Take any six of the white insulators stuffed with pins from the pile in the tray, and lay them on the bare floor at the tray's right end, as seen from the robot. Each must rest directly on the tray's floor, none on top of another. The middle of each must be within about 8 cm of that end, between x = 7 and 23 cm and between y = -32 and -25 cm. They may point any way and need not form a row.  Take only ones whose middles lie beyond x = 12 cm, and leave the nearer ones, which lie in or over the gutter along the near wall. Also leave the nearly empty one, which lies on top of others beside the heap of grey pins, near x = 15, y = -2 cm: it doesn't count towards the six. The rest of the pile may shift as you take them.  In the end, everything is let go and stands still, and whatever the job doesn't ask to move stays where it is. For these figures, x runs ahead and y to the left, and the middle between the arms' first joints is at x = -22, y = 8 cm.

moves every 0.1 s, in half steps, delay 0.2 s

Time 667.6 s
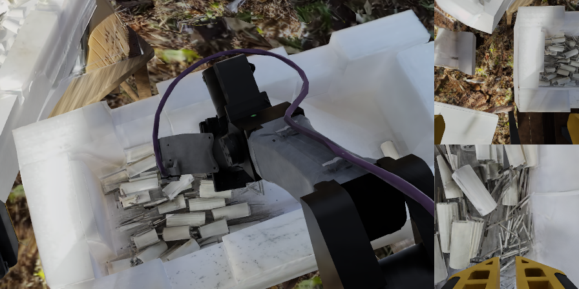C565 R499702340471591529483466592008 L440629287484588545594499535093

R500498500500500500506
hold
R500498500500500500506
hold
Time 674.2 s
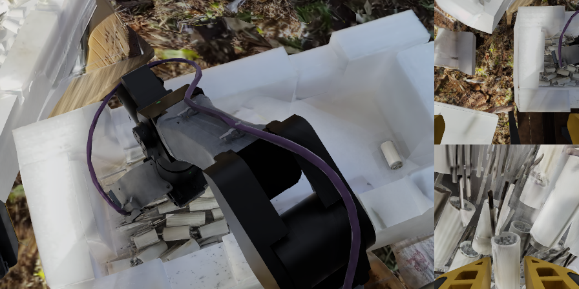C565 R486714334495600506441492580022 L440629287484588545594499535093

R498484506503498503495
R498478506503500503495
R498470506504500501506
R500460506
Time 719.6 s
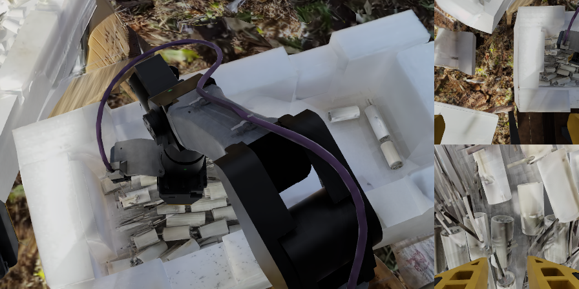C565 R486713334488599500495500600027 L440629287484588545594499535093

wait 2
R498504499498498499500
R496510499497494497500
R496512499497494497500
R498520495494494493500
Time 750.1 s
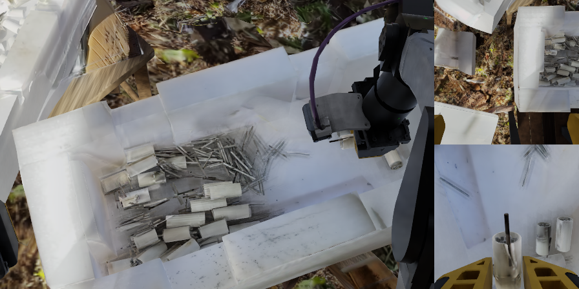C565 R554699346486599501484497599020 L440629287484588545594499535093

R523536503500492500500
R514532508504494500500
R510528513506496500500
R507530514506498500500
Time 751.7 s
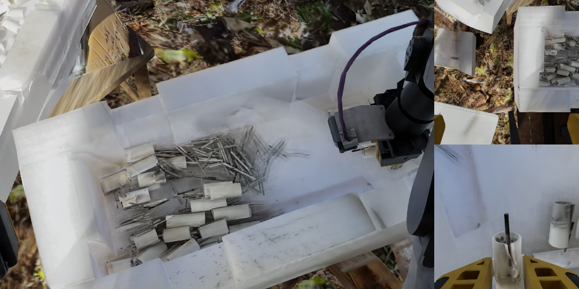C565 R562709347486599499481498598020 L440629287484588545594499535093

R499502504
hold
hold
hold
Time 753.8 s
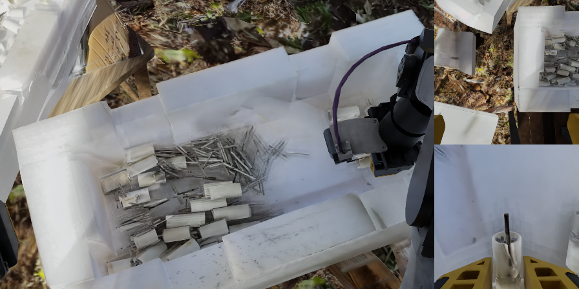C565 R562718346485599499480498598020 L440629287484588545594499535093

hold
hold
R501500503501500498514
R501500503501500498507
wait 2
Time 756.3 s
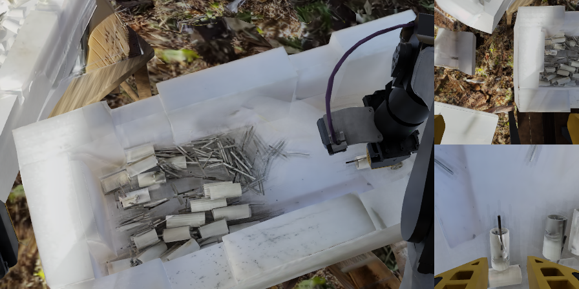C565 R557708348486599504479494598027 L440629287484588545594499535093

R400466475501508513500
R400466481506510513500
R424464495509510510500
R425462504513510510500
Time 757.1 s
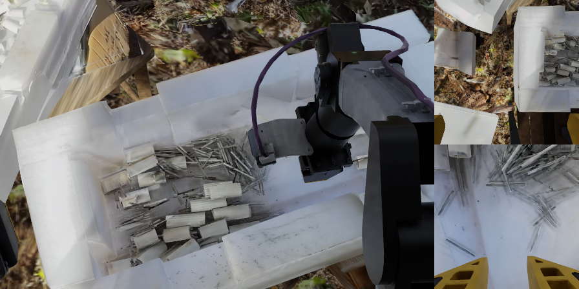C565 R531706340482598501479495598027 L440629287484588545594499535093

R417464507516510513500
R404464502516510515500
R419462504514508514500
R419460508514508514500
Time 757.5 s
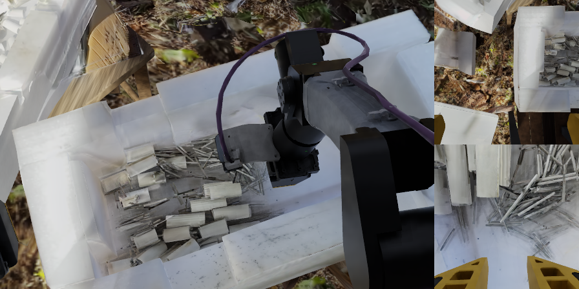C565 R521706338480598503480493598027 L440629287484588545594499535093

R416462509516510515500
R403462504516510515500
R417462503514508514500
R418462506514508514500
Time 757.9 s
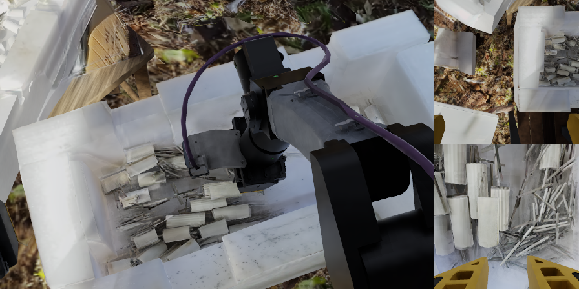C565 R508706336477597504481491598027 L440629287484588545594499535093

R416464509516510515500
R410466509515510517500
R407480510514508514500
R422492516514508514500
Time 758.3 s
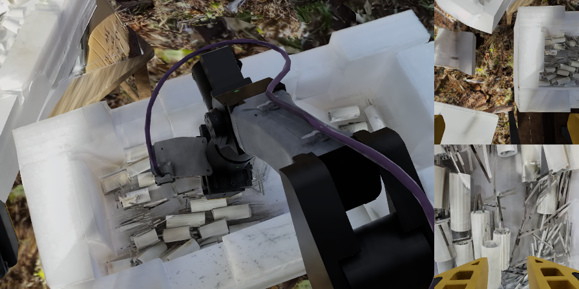C565 R496706334475597506482489598027 L440629287484588545594499535093

R435500521512508513500
R453502524509508510500
R462508524508508507500
R466506525510506508500
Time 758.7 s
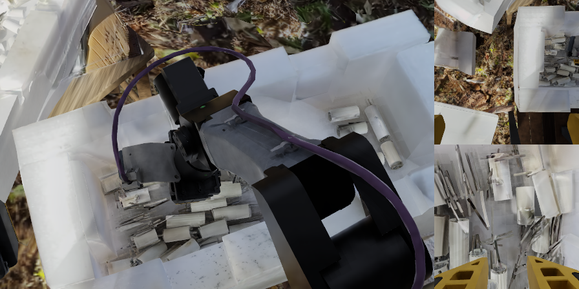C565 R486707333471595509483485597027 L440629287484588545594499535093

R465504527510504508500
R468504526510504508500
R471502525510504508500
R471500525510504508500
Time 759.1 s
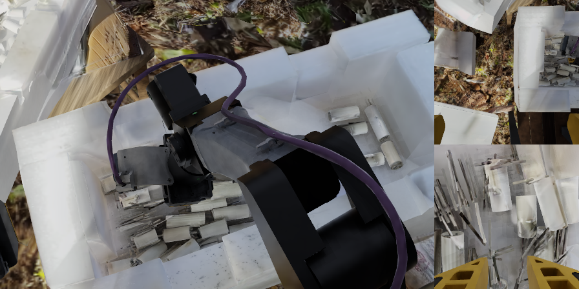C565 R484711333471595509485486598027 L440629287484588545594499535093

R471498523510502506500
R472500521509502506500
R475498520509502506500
R478492521509504506500
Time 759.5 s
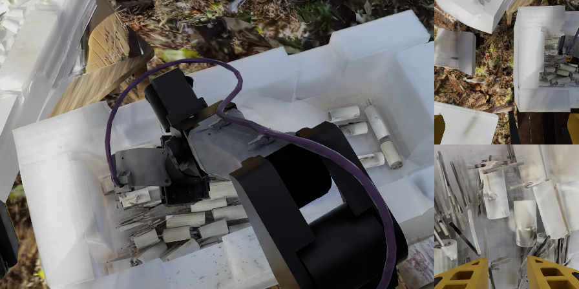C565 R483713334470595510485485598027 L440629287484588545594499535093

R480488522509504506500
R480486522509504506500
R481486520509502506500
R481486520509502506500
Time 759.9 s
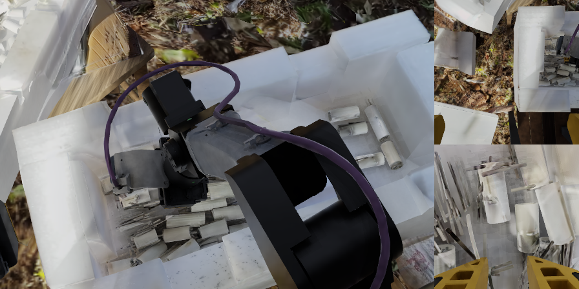C565 R482714334470595510485485598027 L440629287484588545594499535093

R481486520509502506500
R482486519507502505500
R486488514505502504500
R492492510
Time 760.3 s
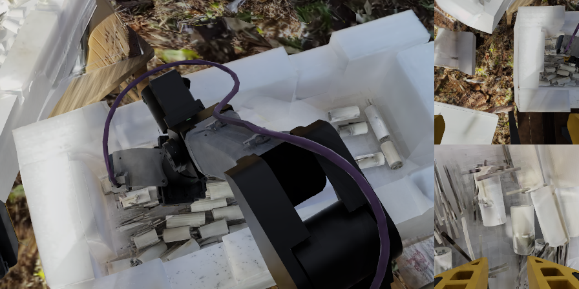C565 R481714335469594512486483598027 L440629287484588545594499535093

hold
hold
hold
R497504501
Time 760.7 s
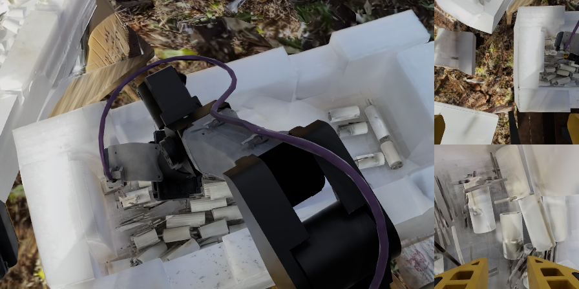C565 R480713337468594514487481597027 L440629287484588545594499535093

R493510501
R491512501
R490512503
R490510504500502500500
R491504505
R495502502
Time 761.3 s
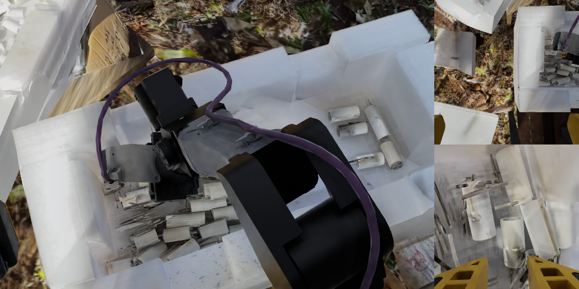C565 R479714337468594513487482597027 L440629287484588545594499535093

hold
hold
hold
R499506502
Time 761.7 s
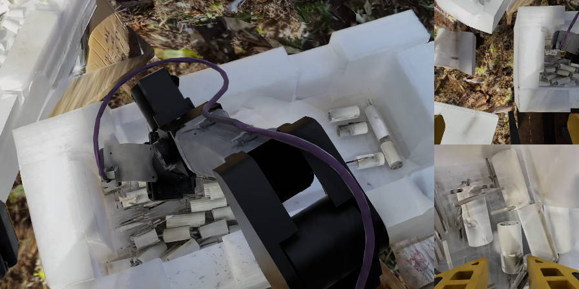C565 R478715337468594514488482598027 L440629287484588545594499535093

R499512502
R499512502
R501514498500502500500
R500514496
R500512494
R504516489
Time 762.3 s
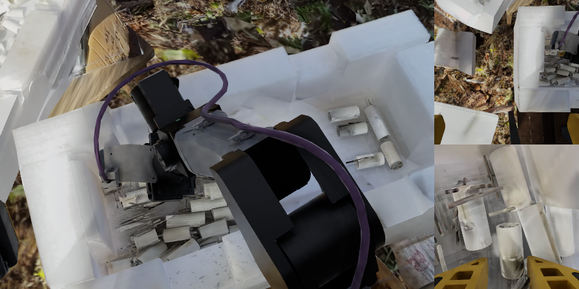C565 R477716338468594514488481598027 L440629287484588545594499535093

R506520485
R508520486
R508520486
R510518487
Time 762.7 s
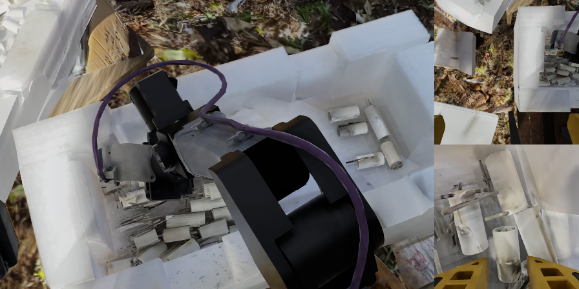C565 R477716338467593515489480597027 L440629287484588545594499535093

R510518487
R510518487
R509518489
R506514490
R506512490
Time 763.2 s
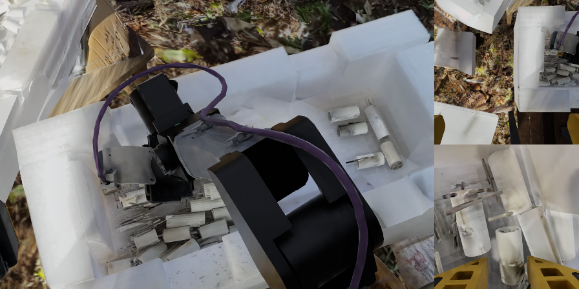C565 R477717338467593515489480597027 L440629287484588545594499535093

R508512490
R506512490
R508512490
R508512490
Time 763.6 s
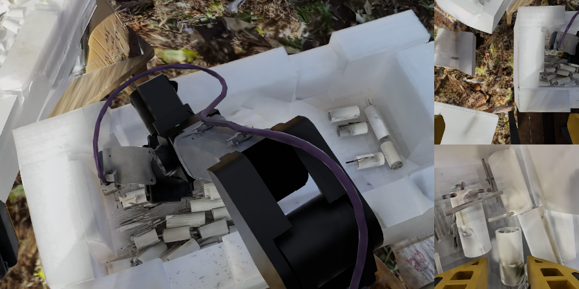C565 R477717338467593515489480597027 L440629287484588545594499535093

R506512490
R508512490
R508512490
R508512490
R504506495506500500495
R503500499514500502495
R502500501523498503500
R504494506527498502500
R500500500500500500500
R500500500500500500500
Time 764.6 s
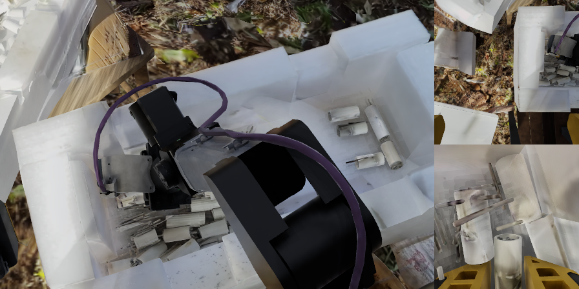C565 R476719337464591519488475596022 L440629287484588545594499535093

hold
hold
hold
R503500499497500497494
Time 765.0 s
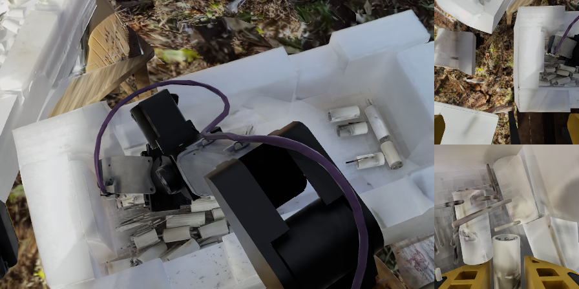C565 R475719337463590522488472595022 L440629287484588545594499535093

R504498500497500497494
R504498500497500497489
R504498500498500499494
R501488503502500501494
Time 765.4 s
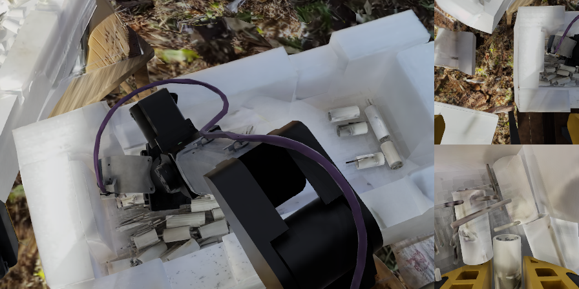C565 R475719337464591521488473596021 L440629287484588545594499535093

R498478506504500501494
R500470504504500501504
R501464503
R503454503
R504446501504500501500
R504438500
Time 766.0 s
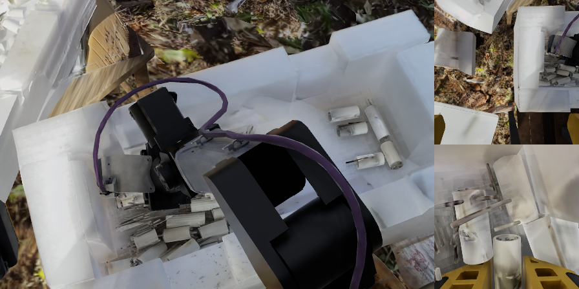C565 R476719337464591520488474596021 L440629287484588545594499535093

R503430503
R500424506505500504500
R499424508506500507500
R496432511508498507500
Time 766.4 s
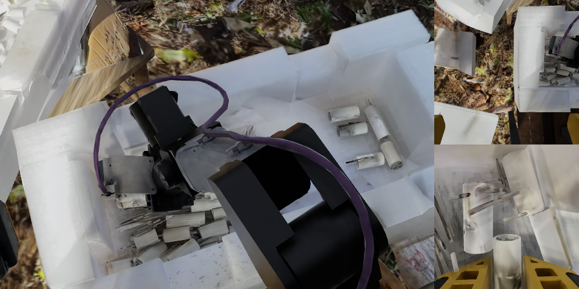C565 R477717335467593518488477597021 L440629287484588545594499535093

R494440510508498507500
R493446512510498508500
R490448513510498508500
R490448515511498509500
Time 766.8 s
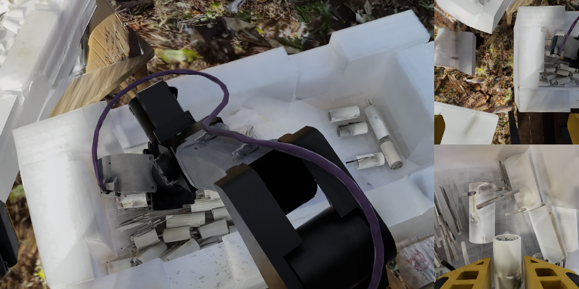C565 R478715334468593517488479597021 L440629287484588545594499535093

R489448517511498509500
R490452515511498509500
R493466512508498507500
R495486507
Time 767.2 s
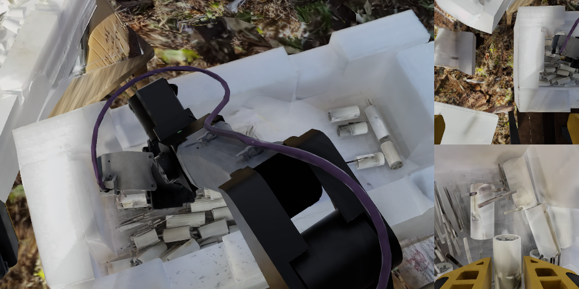C565 R478711335467593518488477597021 L440629287484588545594499535093

hold
hold
hold
hold
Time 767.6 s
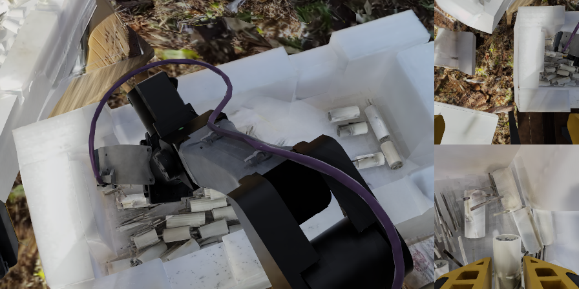C565 R477708336465592520488474596021 L440629287484588545594499535093

hold
hold
hold
hold
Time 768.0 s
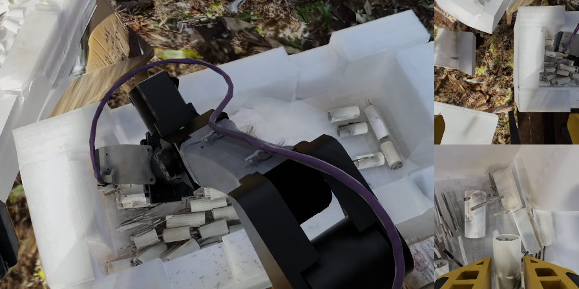C565 R477708336465591520488474596021 L440629287484588545594499535093

hold
R507492499499500497500
R514480497
R536464497495500496500
R556450495491500494500
R576450498490498492500
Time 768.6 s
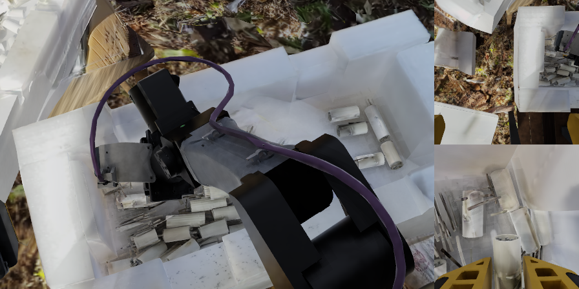C565 R477707336465591520488474596021 L440629287484588545594499535093

R586458500490496492500
R583474493487494490500
R585488487485494490500
R585492487484492491500
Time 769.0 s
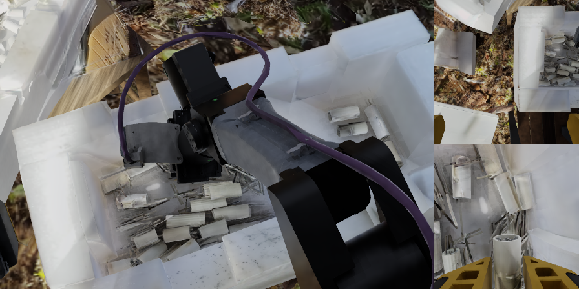C565 R488701340466592520489476596021 L440629287484588545594499535093

R587492492484492491500
R565492489488492493500
R561494488488490493500
R567502484483490493500
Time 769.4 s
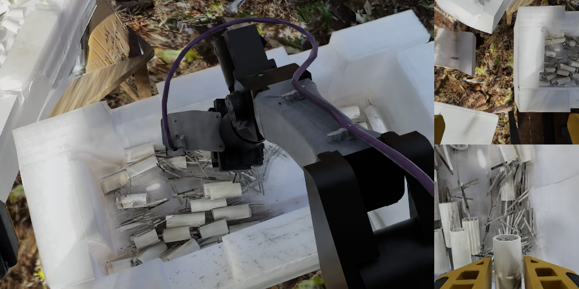C565 R503700343470594516489480597021 L440629287484588545594499535093

R579504487481492493500
R566508486481494493500
R565520479478492491500
R567528473473490491500
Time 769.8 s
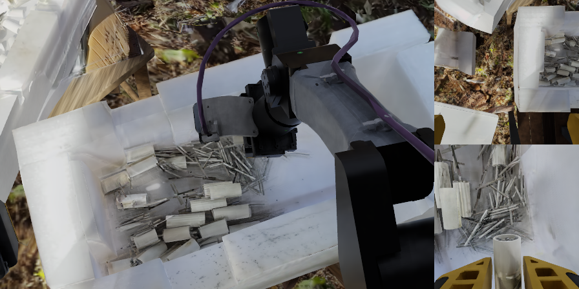C565 R514696347471595516487480597021 L440629287484588545594499535093

R581532477471492491500
R567528473473494491500
R565526472473494491500
R567526473473492491500
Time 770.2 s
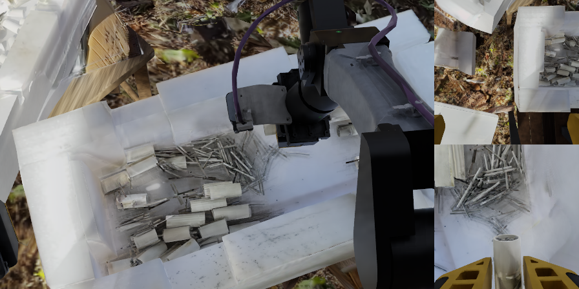C565 R525696350474596513486483598021 L440629287484588545594499535093

R579526476471492491500
R570528472473494491500
R569530468471494491500
R569530468470492490500
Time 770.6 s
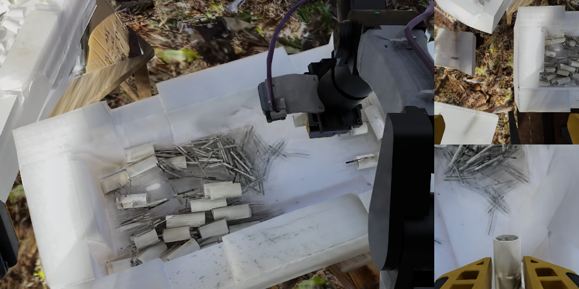C565 R536696354475596510485486598021 L440629287484588545594499535093

R574532472468492489500
R578542471468494487500
R568548465468494489500
R552552463467494491500
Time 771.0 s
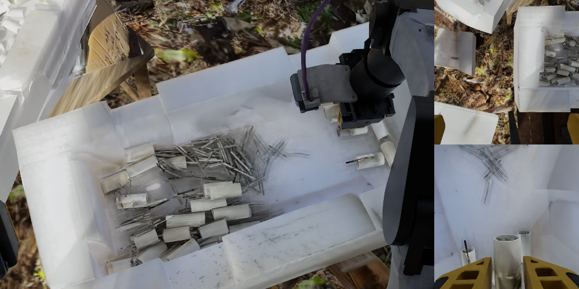C565 R548696357478597508483489598021 L440629287484588545594499535093

R534556460468494494500
R521556459472494495500
R512554455474496496500
R508550458476496497500
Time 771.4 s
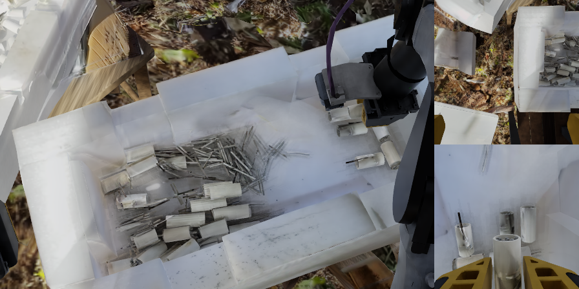C565 R556700359481598504482493598021 L440629287484588545594499535093

R509546461476498495500
R509546463478498495500
R508546464480498496500
R507546466482498497500
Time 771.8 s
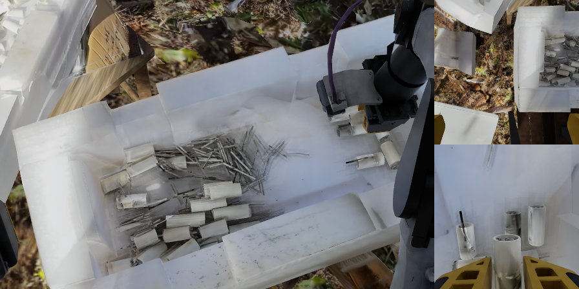C565 R557704358481598501481496598021 L440629287484588545594499535093

R508546469483500495500
R506544468483500495500
R505542467483500495500
R503538467482500497500
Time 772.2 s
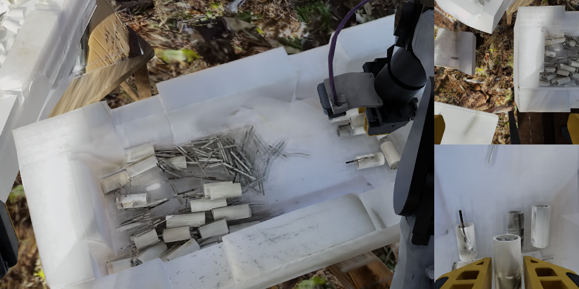C565 R557705358482598500481497598021 L440629287484588545594499535093

R503538465482500497500
R503538465482500497500
R503538465482500497500
R503534467482500497500
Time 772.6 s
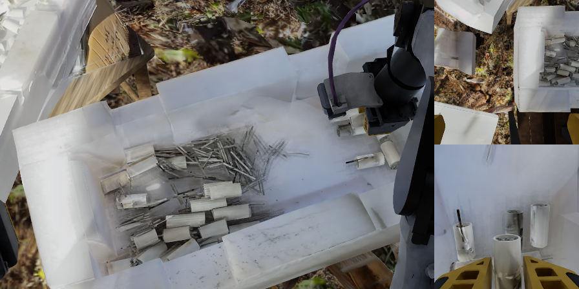C565 R558706358482598500481497598021 L440629287484588545594499535093

R500522472486500498500
R499508480490500498500
R498498484494500500500
R497496486
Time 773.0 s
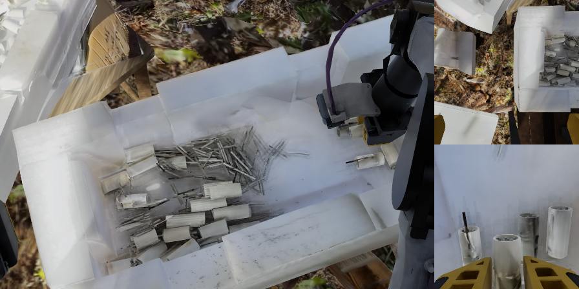C565 R558711356483598495480502598021 L440629287484588545594499535093

R496496488
R496494494
R499494497
R498494499
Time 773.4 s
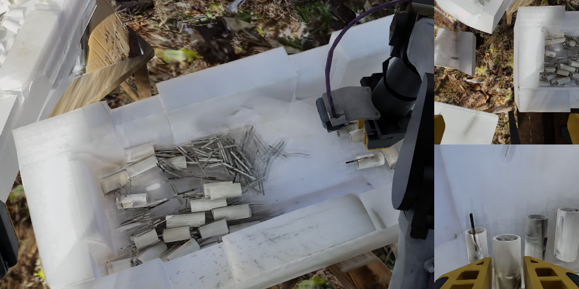C565 R558711354484598492480505598021 L440629287484588545594499535093

R499494502
R499496504
R499494504
R499494504
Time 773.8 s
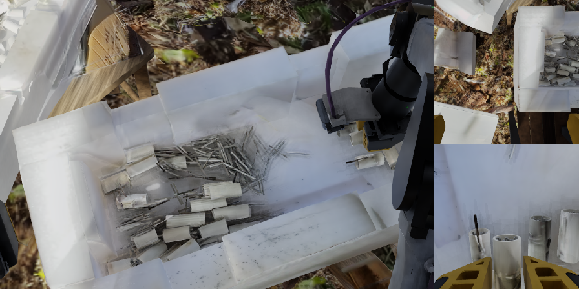C565 R558711353483598491480506598021 L440629287484588545594499535093

R499494504
R500496504
R499496504
R499496504
R500504504
R501512503
R501516503
R501522503
R502526505
R503528508
R504532512
R504534512
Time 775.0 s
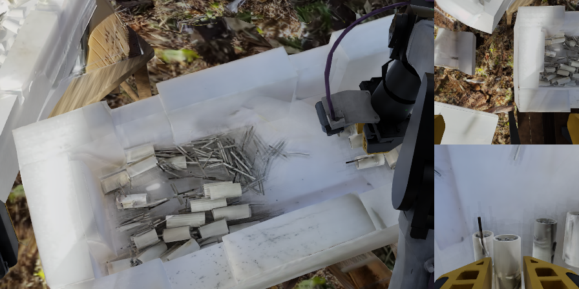C565 R558712352483598490480507598021 L440629287484588545594499535093

R504534512
R503532510
R503532508
R503532508
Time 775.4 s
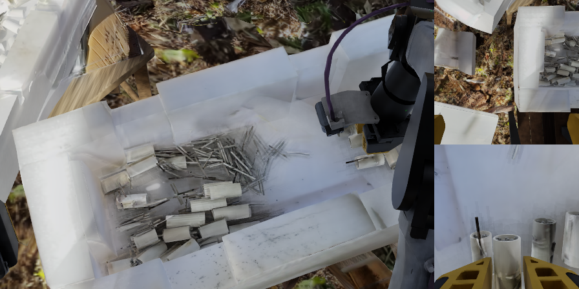C565 R558712352483598491480506598021 L440629287484588545594499535093

R503530508
R503530508
R502526505
R501518503
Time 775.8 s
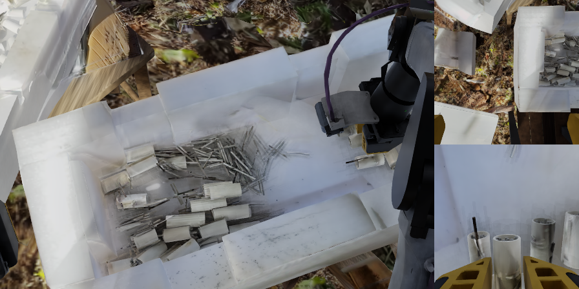C565 R558713353484598491480505598021 L440629287484588545594499535093

R503506503
R502500505
hold
hold
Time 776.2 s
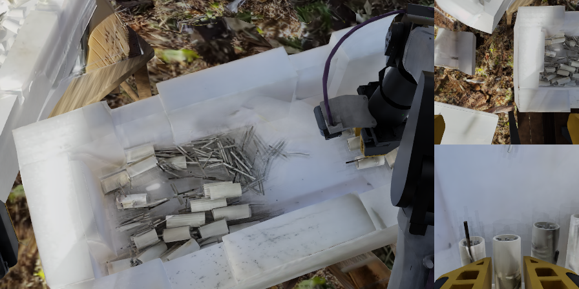C565 R558716353484598492480505598021 L440629287484588545594499535093

hold
R500498500500500500514
R500498500500500500507
hold
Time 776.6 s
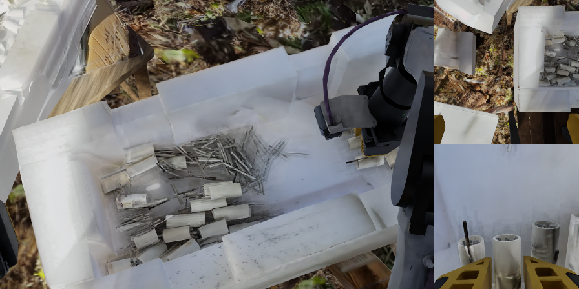C565 R558717353484598492480505598022 L440629287484588545594499535093

hold
hold
hold
hold
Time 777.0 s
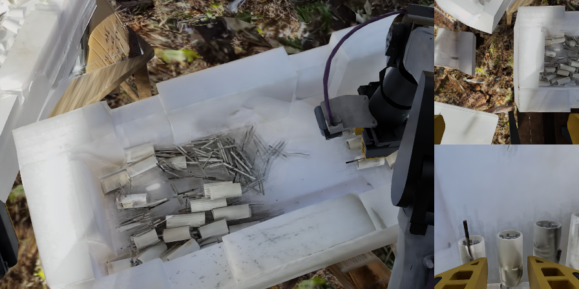C565 R558717353484598492480505598028 L440629287484588545594499535093

R500490504503500499500
R501482509504500500500
R501474509
R501464509
R501448507
R500436504
R503412499506502502522
R506390496509504506522
R512364496516508509512
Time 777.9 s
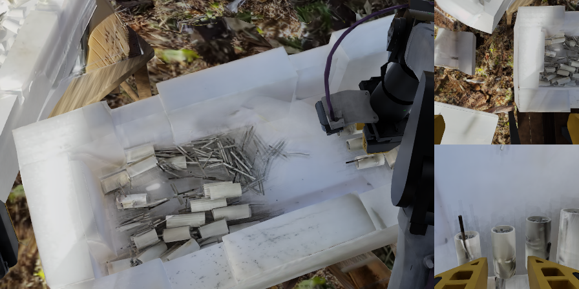C565 R559715355484598493481504598033 L440629287484588545594499535093

R513346499521510513500
R512350498521510513500
R508362497520510515500
R501386492516508515500
